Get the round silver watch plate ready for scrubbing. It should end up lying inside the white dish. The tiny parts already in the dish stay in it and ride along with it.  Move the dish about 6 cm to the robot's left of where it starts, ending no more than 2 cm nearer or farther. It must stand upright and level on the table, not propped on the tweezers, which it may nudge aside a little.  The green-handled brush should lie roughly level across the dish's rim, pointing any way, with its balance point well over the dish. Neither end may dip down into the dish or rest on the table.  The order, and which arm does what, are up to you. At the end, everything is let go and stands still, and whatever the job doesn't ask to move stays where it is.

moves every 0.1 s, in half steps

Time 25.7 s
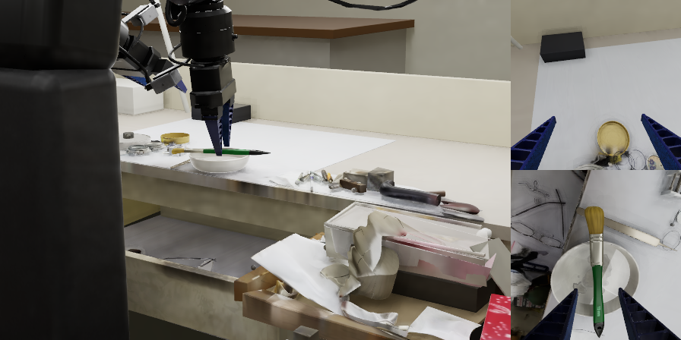C514 R486580601502600510521490597049e526482557 L457560666557557559573498431103e378526574

R500464500
R506438500
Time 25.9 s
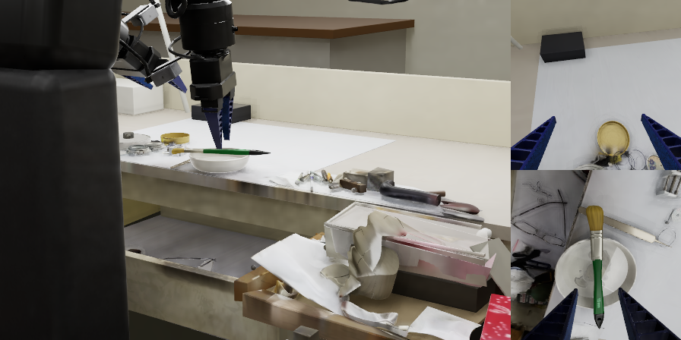C514 R486575601502600509521491597049e528480557 L457560666557557559573498431103e378526574

R510424495
R510426497
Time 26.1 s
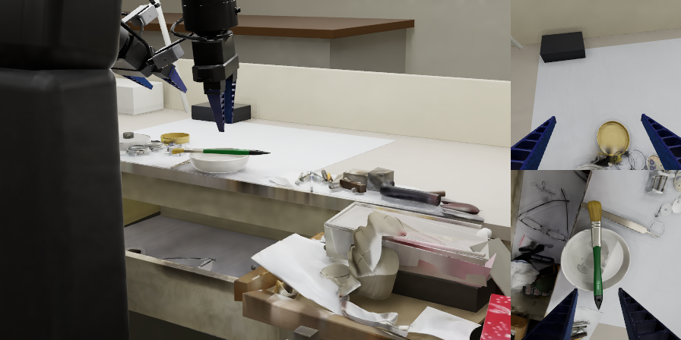C514 R488568600502600509521491597049e530475556 L457560666557557559573498431103e378526574

R508434497
R506462500
